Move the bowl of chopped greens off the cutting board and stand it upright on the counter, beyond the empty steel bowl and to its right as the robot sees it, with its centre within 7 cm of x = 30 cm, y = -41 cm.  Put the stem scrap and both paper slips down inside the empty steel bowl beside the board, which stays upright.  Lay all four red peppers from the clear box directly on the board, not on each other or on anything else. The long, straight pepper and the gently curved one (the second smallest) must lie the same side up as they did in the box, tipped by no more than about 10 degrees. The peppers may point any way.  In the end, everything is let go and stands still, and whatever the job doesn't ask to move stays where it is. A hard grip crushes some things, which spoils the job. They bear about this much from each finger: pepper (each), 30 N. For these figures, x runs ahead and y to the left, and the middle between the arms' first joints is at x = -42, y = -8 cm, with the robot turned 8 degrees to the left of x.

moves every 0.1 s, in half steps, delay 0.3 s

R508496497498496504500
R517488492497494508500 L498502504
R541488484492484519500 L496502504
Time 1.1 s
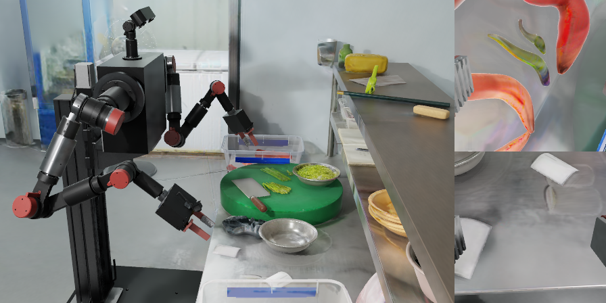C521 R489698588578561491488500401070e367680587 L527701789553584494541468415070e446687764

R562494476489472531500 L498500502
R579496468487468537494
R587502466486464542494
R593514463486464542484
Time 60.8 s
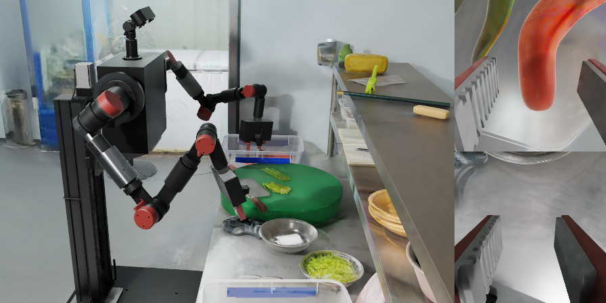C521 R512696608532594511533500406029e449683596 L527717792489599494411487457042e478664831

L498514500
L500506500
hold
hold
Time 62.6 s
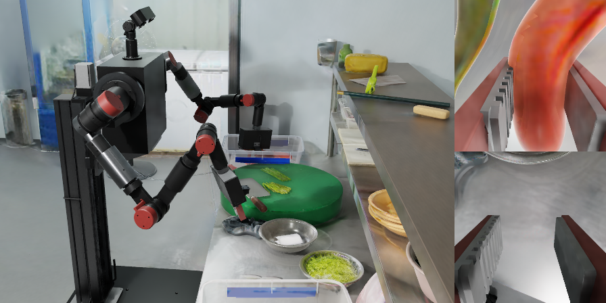C521 R512696608532594511533500406029e449683596 L526725791488599494410487458022e476667831

hold
hold
hold
L502486500
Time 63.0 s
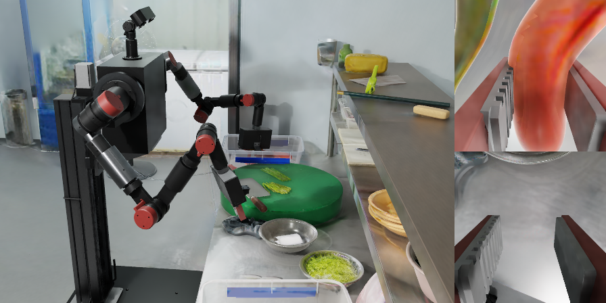C521 R512696608532594511533500406029e449683596 L525725791488599494410487458022e476666831

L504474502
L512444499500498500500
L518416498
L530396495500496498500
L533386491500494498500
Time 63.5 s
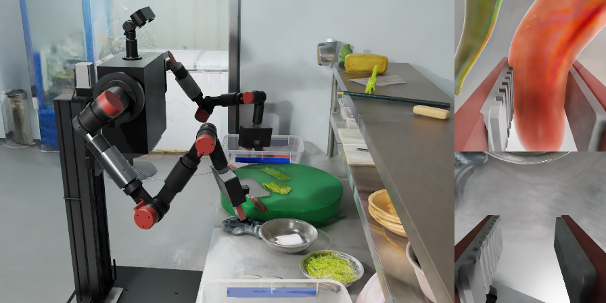C521 R512696608532594511533500406029e449683596 L526721791488599494410487458022e478665830

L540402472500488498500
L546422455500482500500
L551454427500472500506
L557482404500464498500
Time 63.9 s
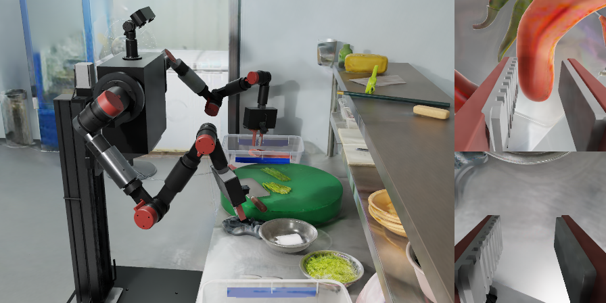C521 R512696608532594511533500406029e449683596 L532699789489599494412487453021e487656826

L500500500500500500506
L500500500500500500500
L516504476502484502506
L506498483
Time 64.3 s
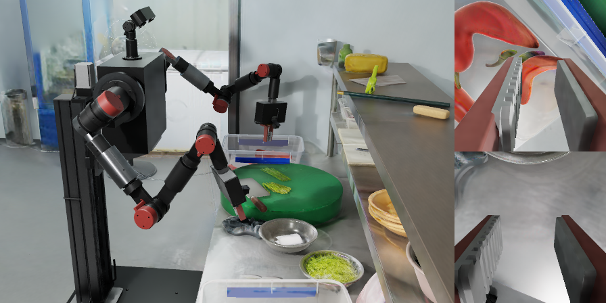C521 R512696608532594511533500406029e449683596 L541691777490599492422487439017e496649814

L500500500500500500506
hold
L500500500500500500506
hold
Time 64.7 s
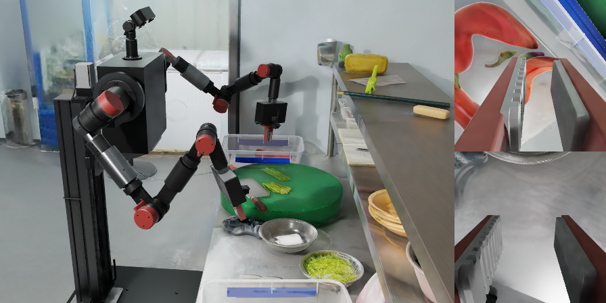C521 R512696608532594511533500406029e449683596 L542691775490599492424487437013e497649813

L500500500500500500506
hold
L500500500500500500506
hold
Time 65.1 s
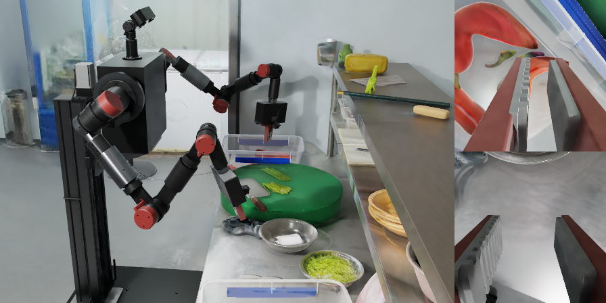C521 R512696608532594511533500406029e449683596 L542691775490599492424487437009e497649813

L500500500500500500506
hold
L500500500500500500506
hold
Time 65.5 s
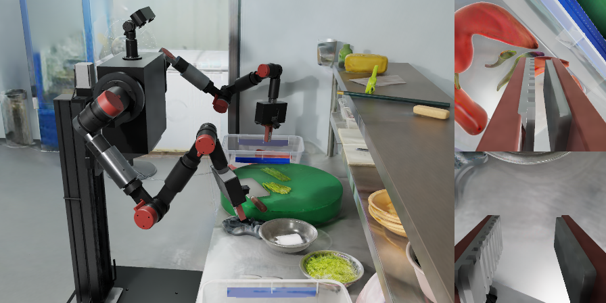C521 R512696608532594511533500406029e449683596 L542691775490599492424487437005e497649813

L500500500500500500506
hold
L500500500500500500506
hold
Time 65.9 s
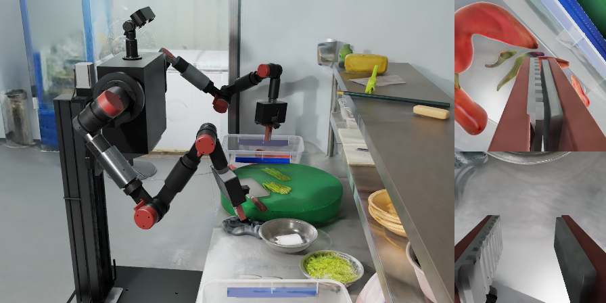C521 R512696608532594511533500406029e449683596 L542691775490599492424487437001e497649813

L487502515502506496540
L477504528503514492540
L464524544507518489535
L455544552509522487523
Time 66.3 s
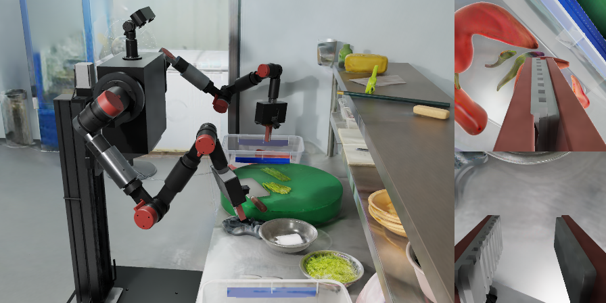C521 R512696608532594511533500406029e449683596 L541691776490599492423488437005e496650814

L462566544505516491511
L471580533504508496500
L480564522
L489544511502502500500
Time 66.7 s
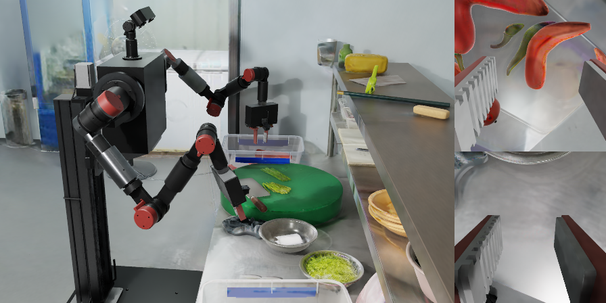C521 R512696608532594511533500406029e449683596 L534698784498600497415497448044e488657824

L496522504
L498506502
hold
hold
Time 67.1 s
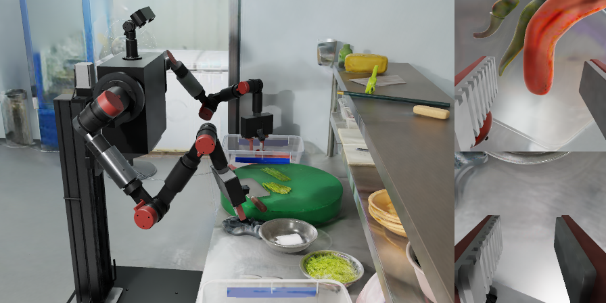C521 R512696608532594511533500406029e449683596 L530710788500600499413499451044e481663829

L496508504500498500495
L495516507502494500495
L489532511504490502494
L487544515506486501500
L491546511504490500500
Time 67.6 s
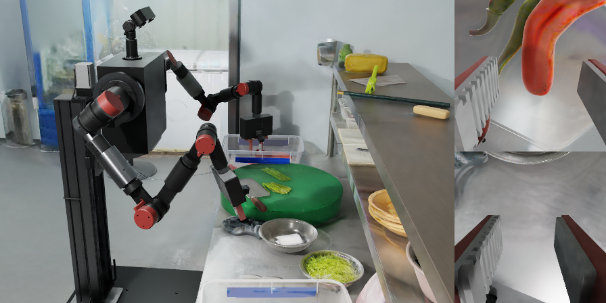C521 R512696608532594511533500406029e449683596 L530711789500600499413500450042e479664830

L495546509502494500500
L496538504
L498528502
L498518500
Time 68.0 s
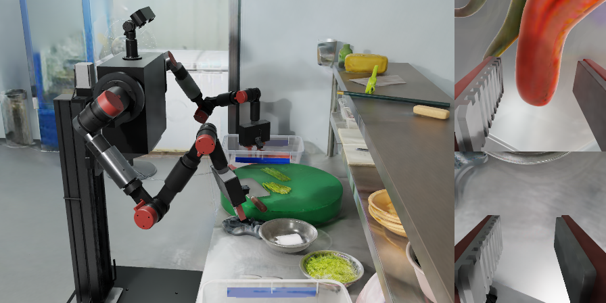C521 R512696608532594511533500406029e449683596 L528720791500600502418501443038e476667830

L498510500
hold
hold
hold
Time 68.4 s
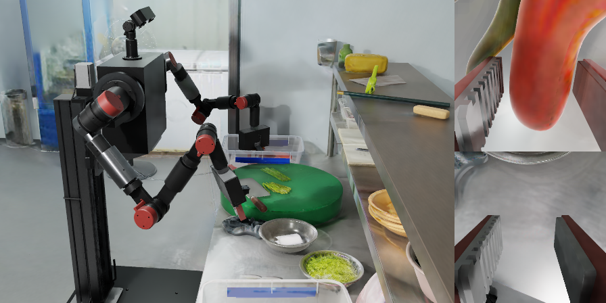C521 R512696608532594511533500406029e449683596 L528725792500600503418501442037e474669830

hold
L500500500500500500495
L500500500500500500495
L500500500500500500492
L500500500500500500492
L500500500500500500492
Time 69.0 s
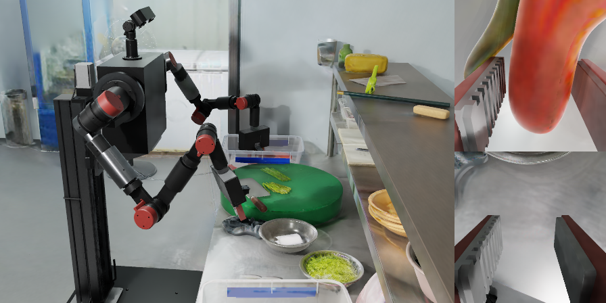C521 R512696608532594511533500406029e449683596 L528725792500600503418501442034e474669830

L500500500500500500492
L500500500500500500492
L500500500500500500492
L500500500500500500495
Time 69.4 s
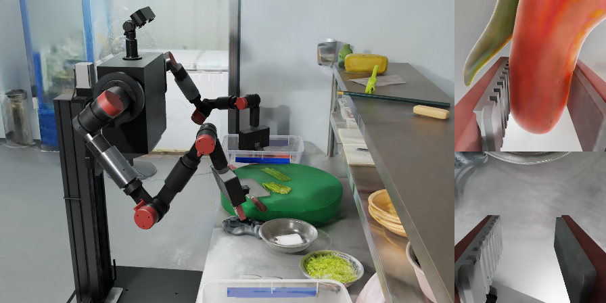C521 R512696608532594511533500406029e449683596 L528725792500600503418501442025e474669830

L500500500500500500495
L502500500500500500506
hold
hold
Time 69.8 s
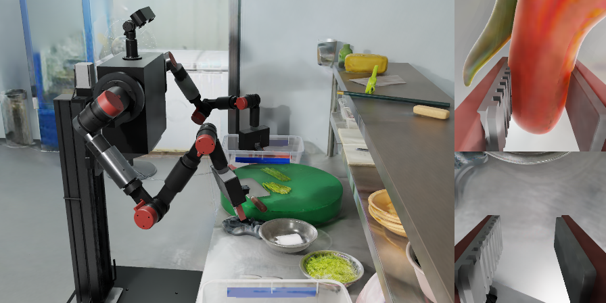C521 R512696608532594511533500406029e449683596 L528725792500600503418501442024e474669830

hold
L498494502
L498488502
L500480504
L501472506
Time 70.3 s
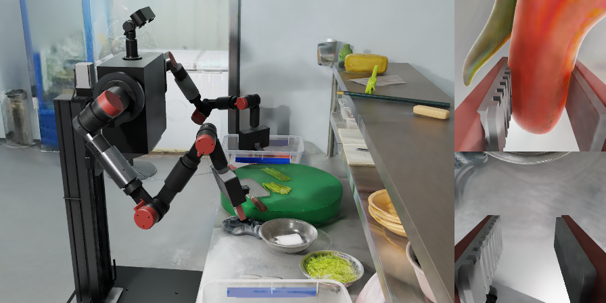C521 R512696608532594511533500406029e449683596 L528725792499600503418501442024e474669830

L500478504
L500486504
L500492502
hold
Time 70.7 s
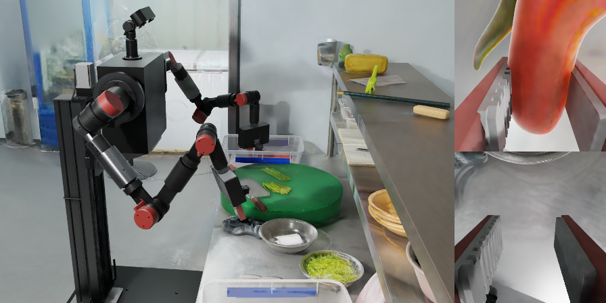C521 R512696608532594511533500406029e449683596 L528721793499600503418501442024e475667831

hold
hold
L502486500
L502472500
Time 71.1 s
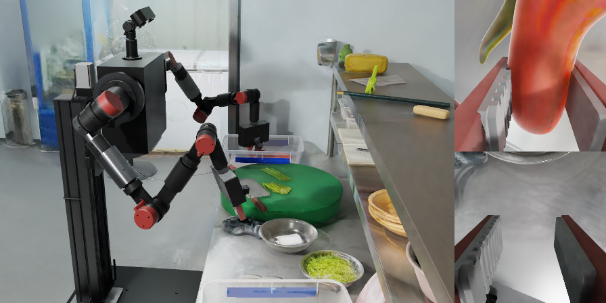C521 R512696608532594511533500406029e449683596 L528720793499600503418501442024e475667831

L506448497500498500500
L508426495502496498500
L510416495
L509412493502496500500
L518424480504490498500
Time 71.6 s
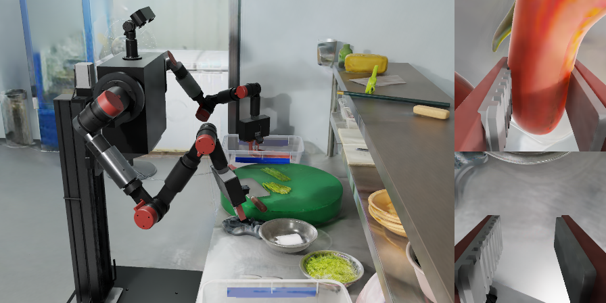C521 R512696608532594511533500406029e449683596 L528711794499600504419502441024e479664830

L527438465504488496500
L539464440507482493500
L551486421509474491500
L554496411511472491500
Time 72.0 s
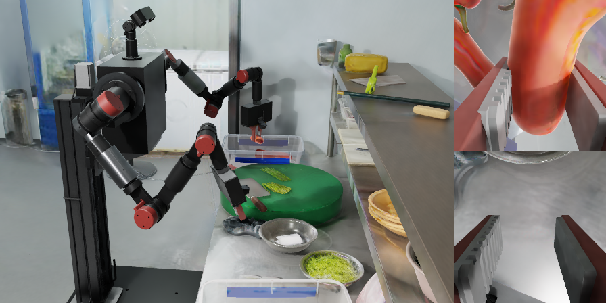C521 R512696608532594511533500406029e449683596 L531694790500600506423504437023e487657824

L555498406513470491500
L555498406511470491500
L555500406511472491500
L547516419509476493500
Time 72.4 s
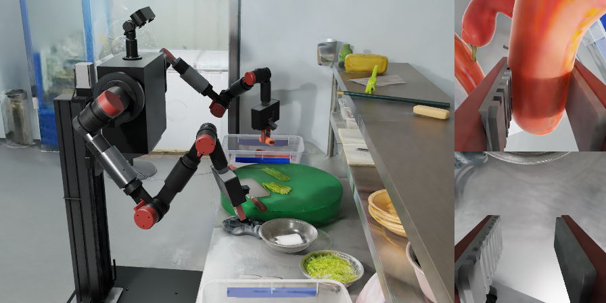C521 R512696608532594511533500406029e449683596 L541692773504599515438514423023e496652806

L538530434507480493505
L526550455506486495500
L513564471504492498500
L507552485
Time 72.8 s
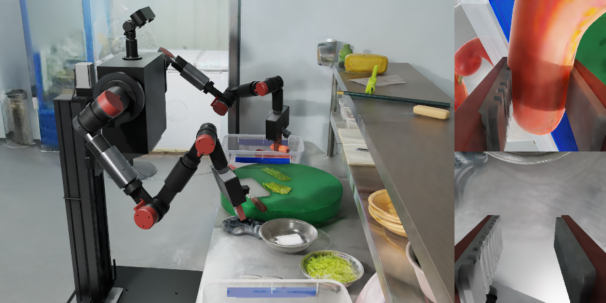C521 R512696608532594511533500406029e449683596 L552695755505597523457523413023e501645785

L503538492
L502522498
L500510498
L500504500500498500515
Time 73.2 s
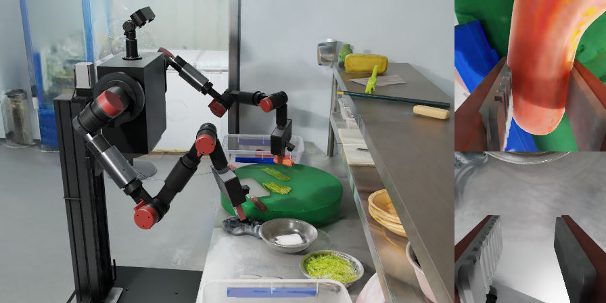C521 R512696608532594511533500406029e449683596 L555706750505596526462526411023e500644777

L500500500500498500515
L500500500500500500508
hold
hold
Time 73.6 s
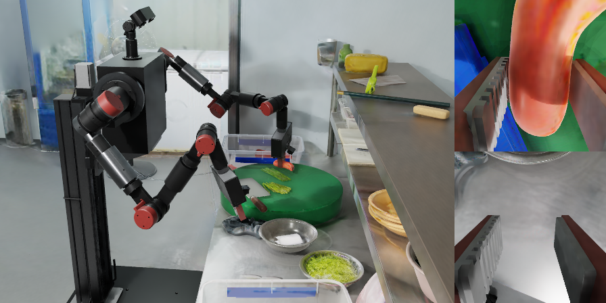C521 R512696608532594511533500406029e449683596 L555708750505596526463526411034e500645776

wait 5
L500486496
L499472492
L498448496500506500500
L498430500498514502500
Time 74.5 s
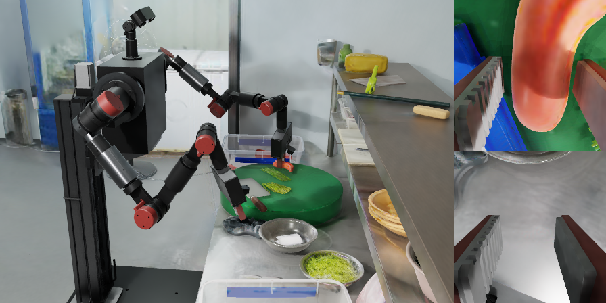C521 R512696608532594511533500406029e449683596 L555708750505596527463526411037e500645776

L502444518494530505505
L501460536493542507505
L501482550493550509505
L503498554491554511500
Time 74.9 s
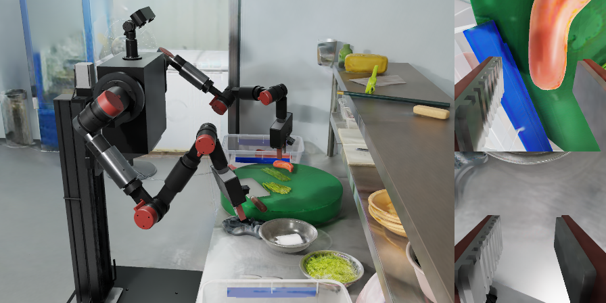C521 R512696608532594511533500406029e449683596 L555696749507597525454525415039e501642779

L501502556491554511500
L501500554491556509500
L501502556491554509505
L503502556491554511505
